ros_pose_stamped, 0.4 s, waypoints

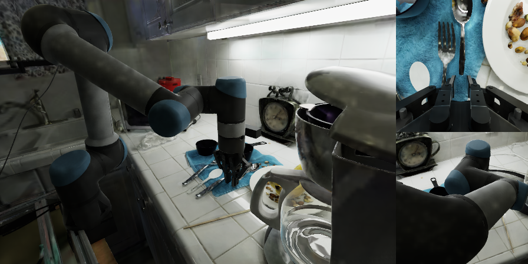R 404 -302 28, -1 1 -100, 14 -99 -1, 19. Camera 68 -681 402, 48 79 -39, 83 -55 -8
pose: {position: {x: 0.4045, y: -0.3022, z: 0.0278}, orientation: {x: -0.997, y: -0.071, z: 0.003, w: 0.003}}
gripper: {position: 0.0191}

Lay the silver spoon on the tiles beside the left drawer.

pose: {position: {x: 0.4314, y: -0.3018, z: 0.0259}, orientation: {x: -0.997, y: -0.071, z: 0.003, w: 0.003}}
gripper: {position: 0.0189}
